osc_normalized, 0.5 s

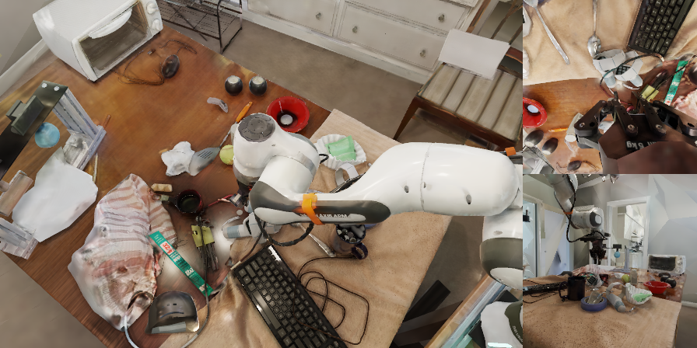R 684 314 147, 6 3 -100, -17 99 2, 34. Camera 359 546 1046, 35 -30 -89, -65 -76 0

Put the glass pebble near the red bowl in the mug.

[0.138, 0.066, -0.236, 0.001, 0.006, 0.035, 0.23]
